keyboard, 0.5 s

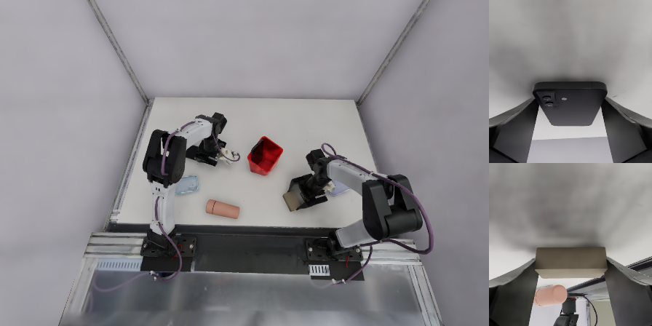R 204 829 300, -22 97 -9, 37 0 -93, 74. L -193 836 519, -14 99 5, -33 0 -95, 71. Camera 848, 0 87 49, 100 1 0

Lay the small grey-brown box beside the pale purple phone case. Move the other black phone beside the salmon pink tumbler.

R> d15 r42 w44 i6 q6 l12 x41 L> d2 r53 s23 q19 x41
